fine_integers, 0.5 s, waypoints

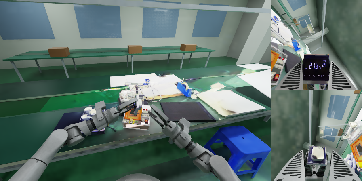R 376 -65 269, 63 70 35, 46 3 -89, 89. L 407 38 294, 56 -82 11, -46 -19 87, 87. Base. Camera -118 26 685, 87 0 -50, 0 -100 1
37617,-6529,26931,-12401,2556,-9197,8857,40712,3809,29352,15188,667,8910,8730,0,0,0

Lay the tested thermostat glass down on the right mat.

37359,-4732,28155,-12401,2556,-9197,8876,40197,3751,29970,14355,812,8502,8043,-11,-18,4
